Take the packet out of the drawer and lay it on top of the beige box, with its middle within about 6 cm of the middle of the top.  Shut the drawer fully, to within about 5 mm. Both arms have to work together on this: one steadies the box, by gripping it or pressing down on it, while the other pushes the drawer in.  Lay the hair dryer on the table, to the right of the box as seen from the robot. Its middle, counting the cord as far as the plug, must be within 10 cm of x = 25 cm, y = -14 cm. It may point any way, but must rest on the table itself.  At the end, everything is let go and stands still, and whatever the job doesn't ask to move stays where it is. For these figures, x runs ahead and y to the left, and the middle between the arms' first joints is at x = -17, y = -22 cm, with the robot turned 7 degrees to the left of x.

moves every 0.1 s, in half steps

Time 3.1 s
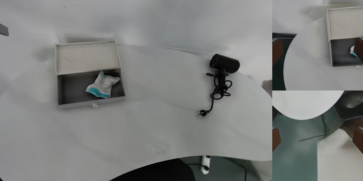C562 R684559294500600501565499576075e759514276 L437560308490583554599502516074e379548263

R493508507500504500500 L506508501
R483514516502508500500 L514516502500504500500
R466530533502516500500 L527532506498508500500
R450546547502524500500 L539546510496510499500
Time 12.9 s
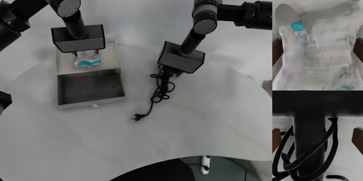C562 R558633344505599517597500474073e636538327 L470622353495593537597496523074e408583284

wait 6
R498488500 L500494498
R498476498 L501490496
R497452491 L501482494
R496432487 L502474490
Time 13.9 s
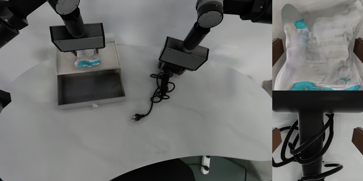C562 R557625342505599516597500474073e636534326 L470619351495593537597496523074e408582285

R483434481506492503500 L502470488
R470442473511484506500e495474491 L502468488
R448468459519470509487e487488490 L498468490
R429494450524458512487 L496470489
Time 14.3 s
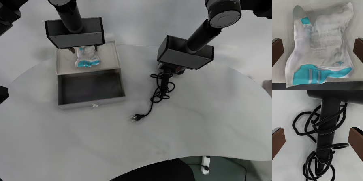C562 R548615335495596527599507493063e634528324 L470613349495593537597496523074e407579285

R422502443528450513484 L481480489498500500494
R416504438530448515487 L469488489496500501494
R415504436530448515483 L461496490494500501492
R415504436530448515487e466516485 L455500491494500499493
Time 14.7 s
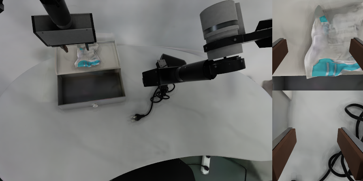C562 R529616322470585542592515535041e627526319 L463610346495594533597497523064e403577283

R415504436532448515484e467528489 L449502490494500501491
R413504434530446515487 L447504492494500501492
R415506434530448515483 L449502492494500499491
R417506436530448515487 L449502490494500501493
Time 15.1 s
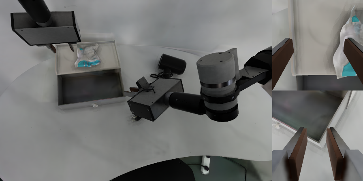C562 R510616308442569543568511573018e621535318 L452611344494596529597499523052e397577278

R421510437528448514487 L455504491496500501492
R426514444528450514490e500612512 L461504492496500499494
R443528461521464509491e501610506 L467510493496500499494
R459540475511480506494 L472516496496500501495
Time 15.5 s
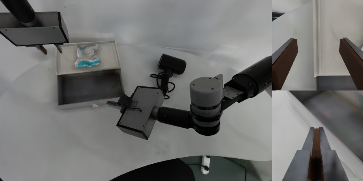C562 R495621298424555533540500592000e620558320 L444613343494596526597500523043e393578274

R475552492504490503500 L484518498
R489562508 L496520499
R494550511e511574496 L500516500
R499538508e513568494 L500510500
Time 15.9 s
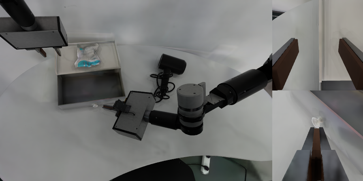C562 R492630299422555532537499593000e621571318 L442616342494597525597500523042e392579273

R499524504 L500506500
R500512500 L500504500
R500506500e507524497
Re505522497
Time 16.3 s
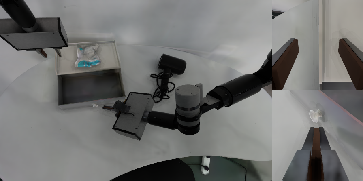C562 R492634300423555532537499593000e622577318 L442617342494597525597500523042e392580272

hold
hold
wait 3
L500508502
L499516504
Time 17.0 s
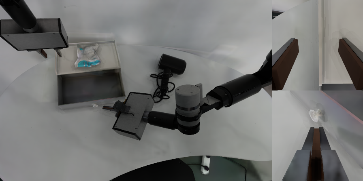C562 R492634300423555532538500593000e622578318 L442618343494597525597500523042e392580272

L499520506
L499520506
L499518504
L499516504
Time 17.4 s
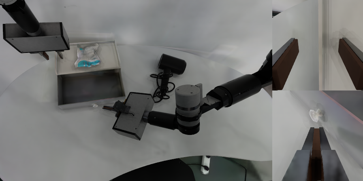C562 R492634300423555532538500593000e622578318 L442622344494597525597500523042e392582272

L500512502
L500508502
L500504502500500500460
L500500500500500500460
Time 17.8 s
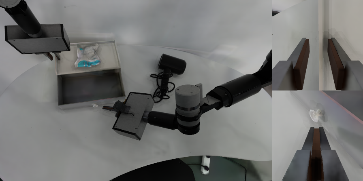C562 R492634300423555532538500593000e622578318 L442624344494597525597500523011e392583271

L500500500500500500481
hold
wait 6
R499500508
R498500516
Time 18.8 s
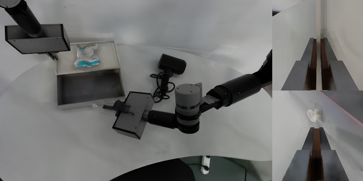C562 R492634301423555531537500593000e623579318 L442624344494597525597500523003e392583271

R497500522e512524500
R496498524e514530500
R495500532
R492500541
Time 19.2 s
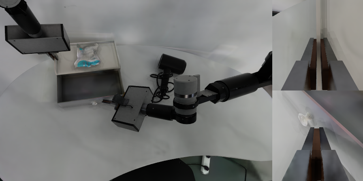C562 R491634307422555531537500593000e625581318 L442624344494597525597500523003e392583271

R488498551
R487498555e510512502
R489498557e510516500
R489500555
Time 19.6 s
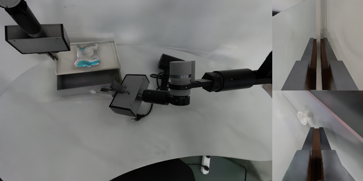C562 R488633317422555531537500593000e627582319 L442624344494597525597500523003e392583271

R487498555
R487498555
R492498541
R494498527e501514496
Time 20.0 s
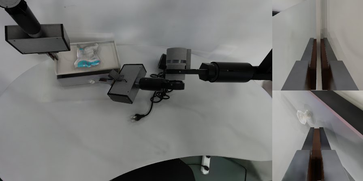C562 R485633329423555532537499593000e626580320 L442624344494597525597500523003e392583271

R495500519e503520494
R498502514
R498500512
R496500512
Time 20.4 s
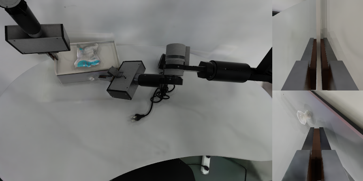C562 R485633332423555532538500593000e626582319 L442624344494597525597500523003e392583271

R496500512
R499498508e503516496
R499498504e503516496
hold
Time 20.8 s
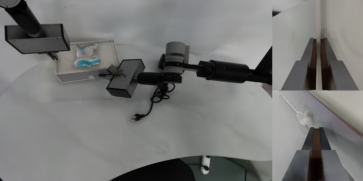C562 R484633333423555531537500593000e626584318 L442624345494597525597500523003e392583271

hold
hold
R501500494 L502500498500500500540
R504500486 L502500498500500500540
R508498475 L500500500500498500540
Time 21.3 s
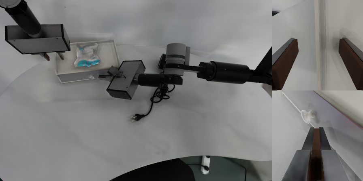C562 R485633331423555532538500593000e627584319 L442624344494597525597500523049e392583271

R511494469 L500500500500500500531
R519480471e516514504 L500488498500500500517
R526468474e521510509 L501476494
R532456475500500502540 L504452488
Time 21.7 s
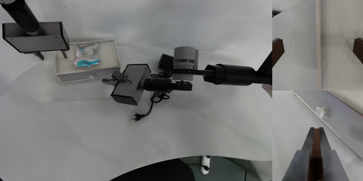C562 R489629325423555532538500593000e630586320 L442621344494597525597501523073e392582272

R537448473500500502540 L505432483
R534454477500500500540 L505424483
R529460480500500500534 L507422483
R520470487500500502521 L506440489
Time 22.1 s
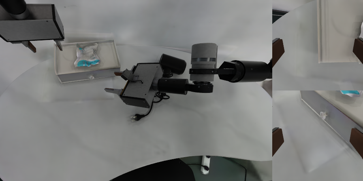C562 R497618320422555532537500593071e635582324 L443604339494597525597501523073e392574275

R511482492500500500505 L503458492
R507490495 L501476494
R502494498 L500488498
L500496500
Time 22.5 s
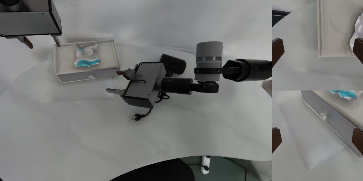C562 R498616319423555532537499593073e636581324 L444600338494597525597501523073e392571276

L502500500
hold
hold
hold
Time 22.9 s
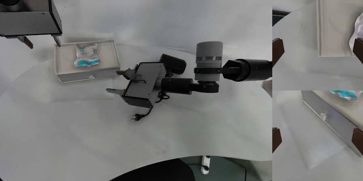C562 R498616319423555532538500593073e636581324 L444600338494597525597500523073e393571276

hold
hold
hold
hold
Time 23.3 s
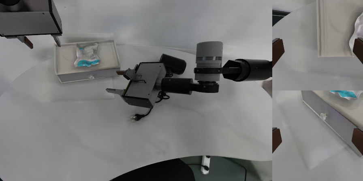C562 R498616319423555532538500593073e636581324 L444600338494597525597500523073e393571276

hold
hold
hold
hold
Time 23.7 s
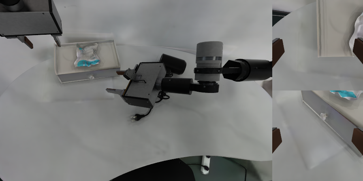C562 R498616319423555532538500593073e636581324 L444600338494597525597500523073e393571276

done
